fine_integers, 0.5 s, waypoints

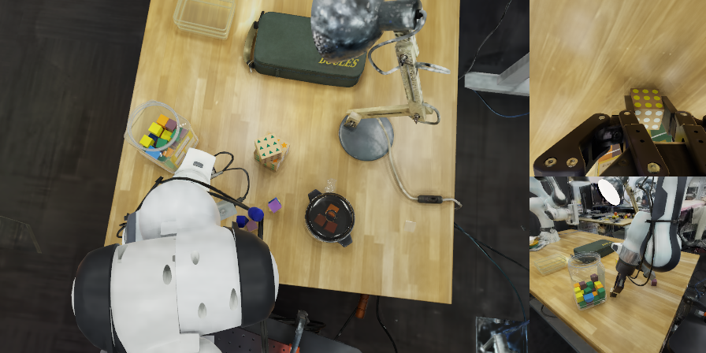R 454 255 23, 25 23 -94, -67 74 0, 30. Camera 311 3 1109, 19 6 -98, 31 -95 0
45369,25451,2336,-10158,26268,1803,2956

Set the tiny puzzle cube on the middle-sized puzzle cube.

44006,23322,11422,-10116,26491,1812,0
